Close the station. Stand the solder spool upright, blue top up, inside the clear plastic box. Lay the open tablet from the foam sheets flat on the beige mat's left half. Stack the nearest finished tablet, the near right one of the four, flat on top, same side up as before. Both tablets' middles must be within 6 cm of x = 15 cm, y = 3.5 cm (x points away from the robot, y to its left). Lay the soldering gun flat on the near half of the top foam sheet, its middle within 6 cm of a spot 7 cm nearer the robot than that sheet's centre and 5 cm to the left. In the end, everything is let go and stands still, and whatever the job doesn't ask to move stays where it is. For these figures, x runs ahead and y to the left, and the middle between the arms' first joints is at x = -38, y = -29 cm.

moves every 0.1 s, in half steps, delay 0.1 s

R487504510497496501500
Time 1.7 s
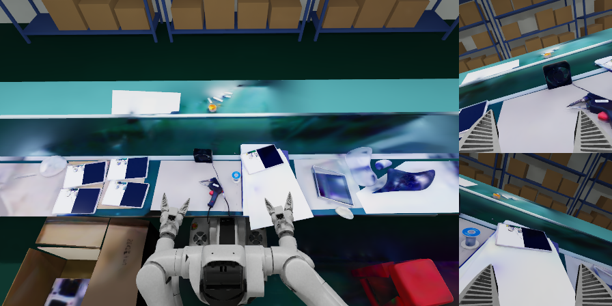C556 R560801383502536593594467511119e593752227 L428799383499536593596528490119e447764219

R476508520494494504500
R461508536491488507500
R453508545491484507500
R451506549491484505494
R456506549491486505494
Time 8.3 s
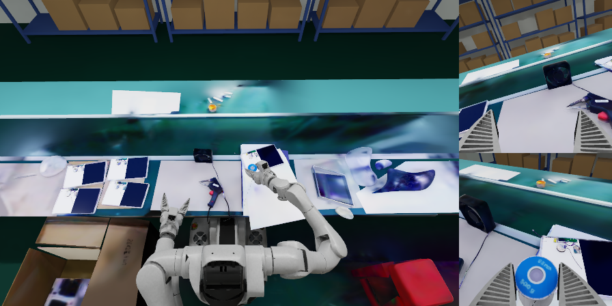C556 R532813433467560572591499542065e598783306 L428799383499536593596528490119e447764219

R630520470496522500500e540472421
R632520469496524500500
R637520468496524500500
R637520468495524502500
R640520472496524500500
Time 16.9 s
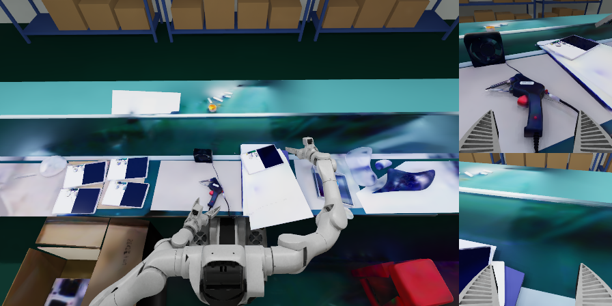C556 R603823478484565575598500521119e599766333 L469826385532553579593500462119e376766265

L499504497
L499504497
L499504497
L499504497
hold
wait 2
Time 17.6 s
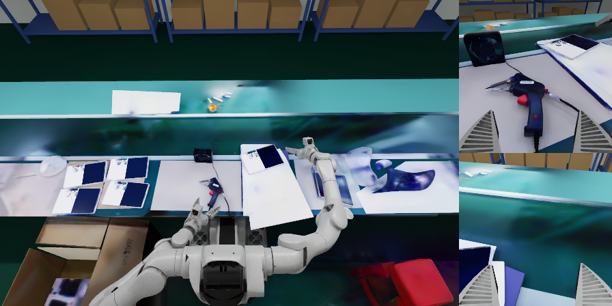C556 R603823478484565575598500521119e599766333 L469827385532553579593500462119e376766266

hold
L503508508500500500489
L506516516500500500489
L509526530502500501470
L510534539504500500476
L510532543504500500474
L510526543503500499487
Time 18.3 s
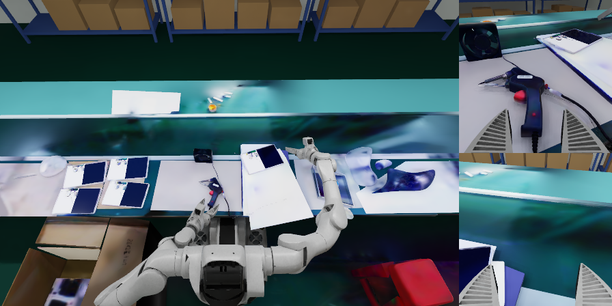C556 R603823478484565575598500521119e599766333 L471835389532554578593500462076e378771270

L512520540503500499489
L509520534
L508514527503500499495
L507508525
L506500516502500501491
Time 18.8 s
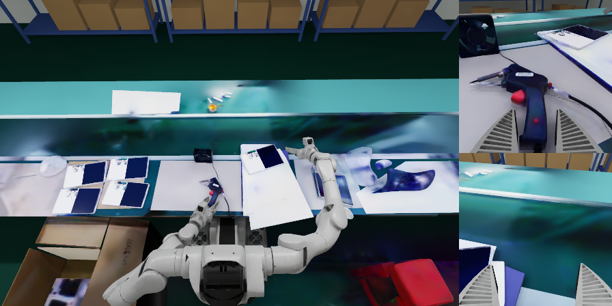C556 R603823478484565575598500521119e599766333 L473842395532553578593500462059e382777275

L502494510502500501493
L500494504
L501494503
L501494503
L503494503
L501496503501500498475
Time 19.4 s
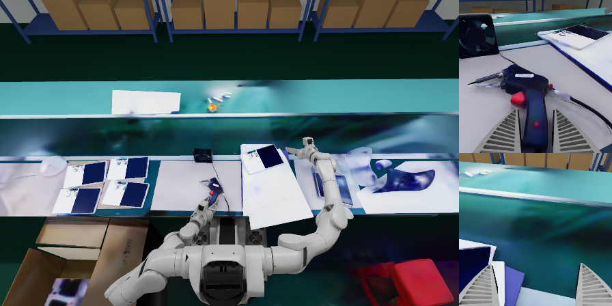C556 R603823478484565575598500521119e599766333 L474842397532553578593500462050e382778276

L501498503501500498475
L502498501500500500485
L500498500500500500485
L500498500500500500485
hold
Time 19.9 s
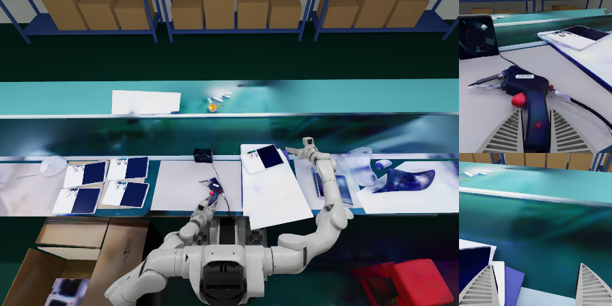C556 R603823478484565575598500521119e599766333 L474841397532553579593500462040e382778276

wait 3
L500484500
L500468500
L500446500
L501432498
L501430498
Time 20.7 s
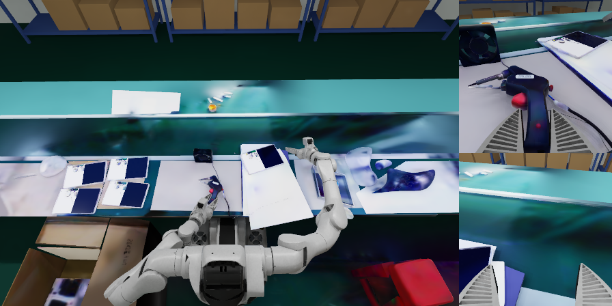C556 R603823478484565575598500521119e599766333 L474833397532553578593500462040e382777276

L503436499
L502462501
L501486503
hold
hold
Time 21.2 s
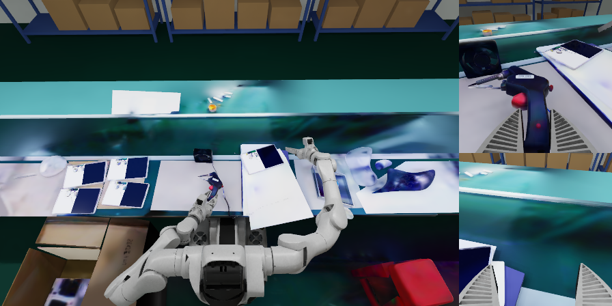C556 R603823478484565575598500521119e599766333 L474823397532553578592500462040e381777277

hold
L526498500500508500490
L555498497500518500490
L596498494500530500490
L616496497502538501490
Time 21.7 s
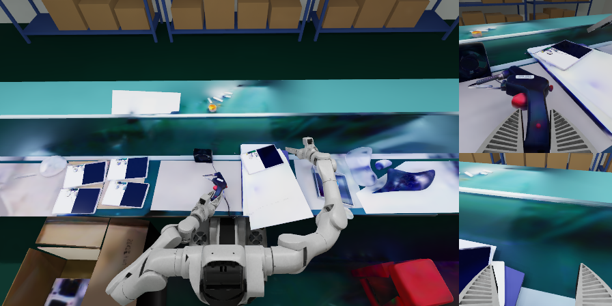C556 R603823478484565575598500521119e599766333 L483823396539553575589499454040e382778282

L621490501502540501490
L612486508504536502490
L612484508504536502490
L612486508504536502490
L611486510504536502490
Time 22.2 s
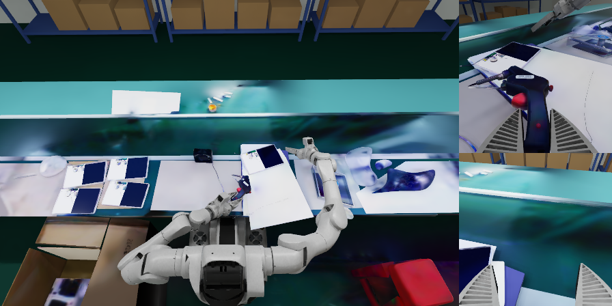C556 R603823478484565575598500521119e599766333 L513823392562554557568499427040e387782304

L611484510504536500490
L604494511504534500490
L597504512503532499490
L562530513503518499490
L526550515
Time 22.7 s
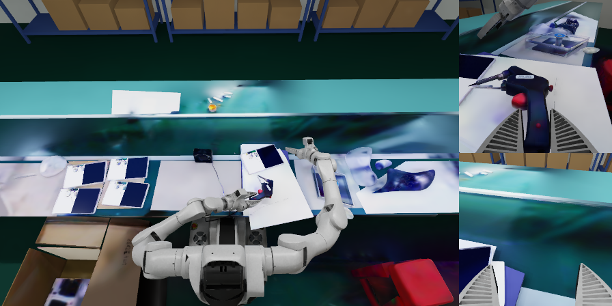C556 R603823478484565575598500521119e599766333 L539825391576554536543499410040e397781326

L507562503
L503562499
L501544498
L498528499
L499512497
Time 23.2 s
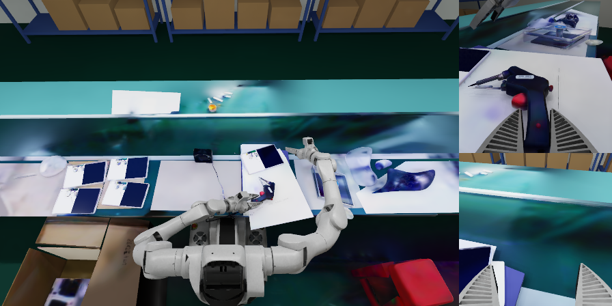C556 R603823478484565575598500521119e599766333 L541836393577553536543500410040e399782326

L500508496
L499506497
L499506497
L499506497
L499506497
L499504497
hold
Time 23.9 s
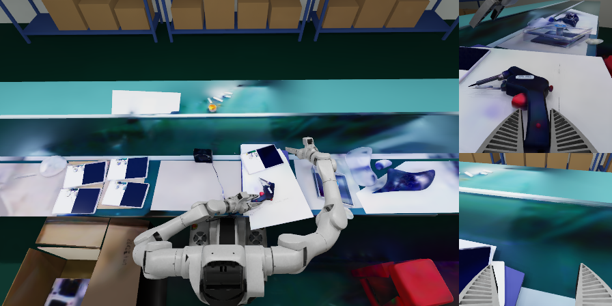C556 R603823478484565575598500521119e599766333 L541837393577553536543500410040e399783326

hold
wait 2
L500500500500500500521
L500500500500500500521
L500502500500500500516
hold
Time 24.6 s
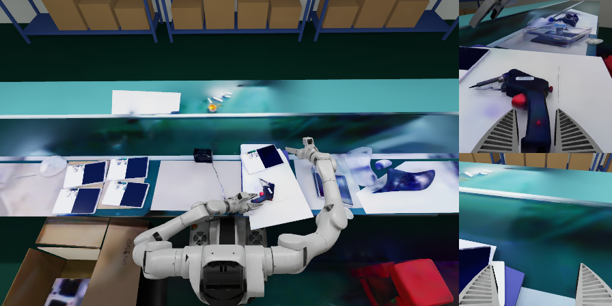C556 R603823478484565575598500521119e599766333 L541837393577553536542500409058e399783326

hold
hold
hold
L496480498
L495458496
L490424498
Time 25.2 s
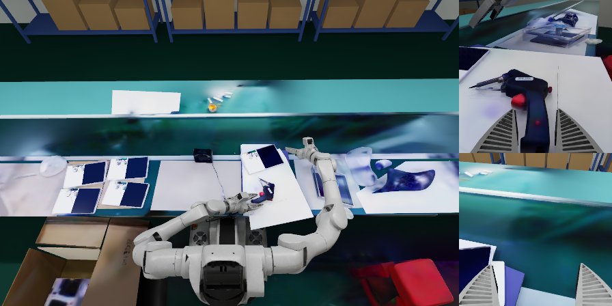C556 R603823478484565575598500521119e599766333 L541835392577553536542500409059e399782326

L486404498
L473416517489492491500
L465440531475484483500
L452478552454472470493
L444500567441464460493
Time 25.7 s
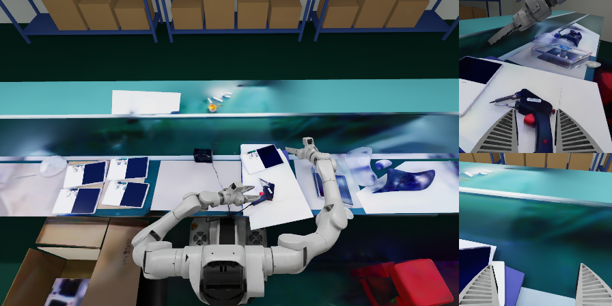C556 R603823478484565575598500521119e599766333 L534816397579550536549484414057e397781324

L436516575436460456491
L438516576434460455500
L438516576434462455493
L442512577436462456500
L440510581436462456493
